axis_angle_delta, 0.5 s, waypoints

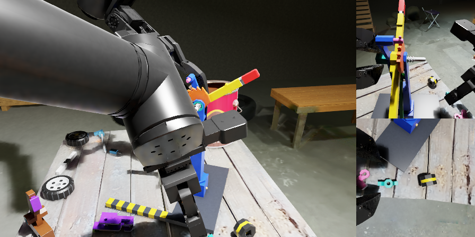R 521 -216 67, 26 10 -96, 11 -99 -8, 59. L 579 -24 260, 64 -43 -64, -56 30 -77, 21. Camera 424 -588 467, 16 90 -41, 99 -17 0

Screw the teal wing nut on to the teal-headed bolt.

right position: 0.6 -1.1 -0.8; rotation: -0.96 0.05 0.28 5.3; gripper: 6.0
left position: 0.0 0.0 0.0; rotation: -0.89 -0.35 -0.30 0.4; gripper: 0.0
